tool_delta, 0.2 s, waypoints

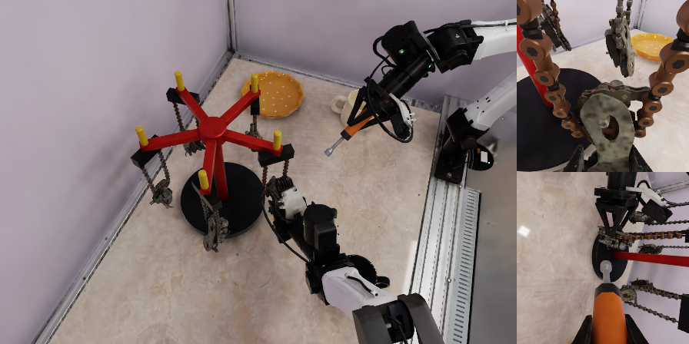R 220 648 560, -67 63 -41, -63 -76 -14, 24. L 51 776 432, -43 33 84, 88 -5 47, 35. Camera 885, 0 83 55, 100 0 0

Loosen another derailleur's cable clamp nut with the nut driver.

R500500500500500500476 L497501499500499499466
